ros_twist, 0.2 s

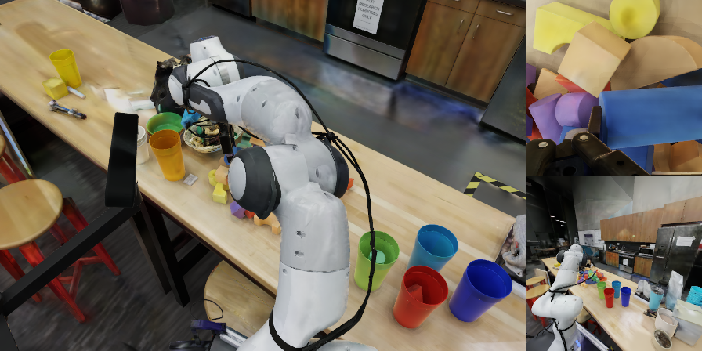R 498 435 85, -14 -24 -96, 86 46 -24, 78. Camera -196 -18 871, 61 31 -73, 44 -90 -1

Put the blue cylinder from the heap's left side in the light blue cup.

twist: {linear: {x: -0.031, y: -0.023, z: 0.180}, angular: {x: 0.17, y: -0.09, z: 0.14}}
gripper: {position: 0.038}
